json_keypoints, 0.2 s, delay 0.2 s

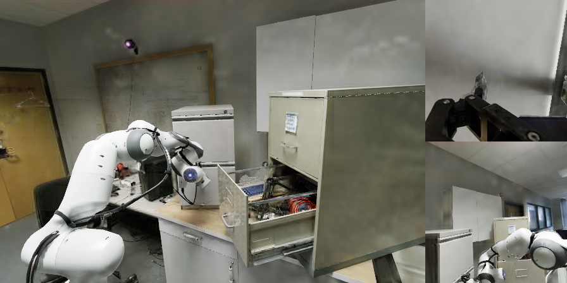R 805 198 282, 82 45 -36, 31 18 93, 88. Camera -173 -562 784, 81 54 -23, 55 -84 -5
{"arm": {"points": [707.1, 144.3, 325.4, 788.2, 188.5, 231.8, 821.9, 208.1, 332.1]}}

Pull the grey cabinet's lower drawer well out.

{"arm": {"points": [716.2, 146.7, 319.5, 795.4, 191.7, 224.7, 830.4, 211.7, 324.5]}}
